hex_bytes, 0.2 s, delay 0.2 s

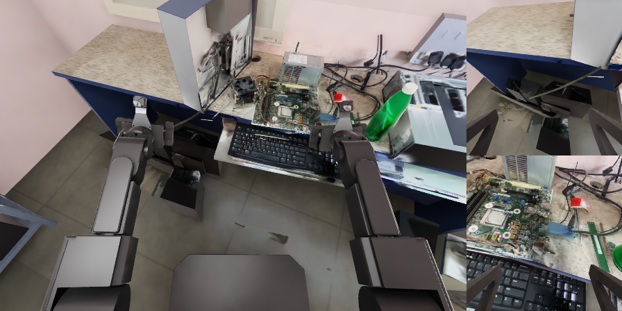R 298 513 390, 10 55 83, 99 -12 -4, 99. L -249 497 398, -9 51 86, 99 16 1, 100. Base. Camera 603, 0 87 50, 100 0 0

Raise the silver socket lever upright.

80080080080080080002C80080080080080080002E86D7C5828
